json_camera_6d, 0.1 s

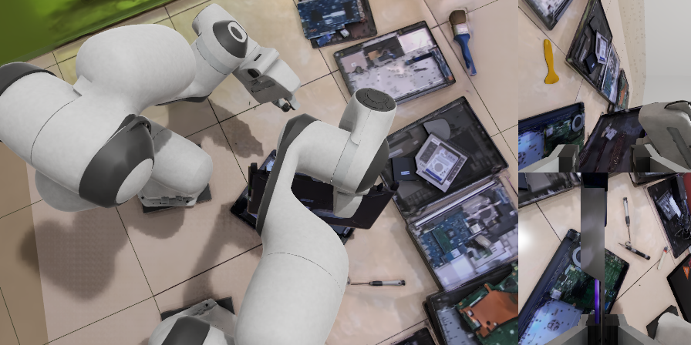R 181 35 855, -5 57 82, -12 81 -57, 2. L 74 -160 896, 69 65 31, 36 7 -93, 37. Camera 1123, 0 -16 -99
{"right": {"position": [0.181, 0.035, 0.855], "rotation": [0.991, 0.128, -0.023, -0.118, 0.815, -0.567], "gripper": 0.002}, "left": {"position": [0.074, -0.160, 0.896], "rotation": [0.628, -0.757, 0.183, 0.355, 0.069, -0.932], "gripper": 0.037}}

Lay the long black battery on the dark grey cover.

{"right": {"position": [0.176, 0.027, 0.878], "rotation": [0.975, 0.218, -0.035, -0.183, 0.711, -0.679], "gripper": 0.000}, "left": {"position": [0.051, -0.189, 0.918], "rotation": [0.511, -0.828, 0.230, 0.471, 0.046, -0.881], "gripper": 0.038}}
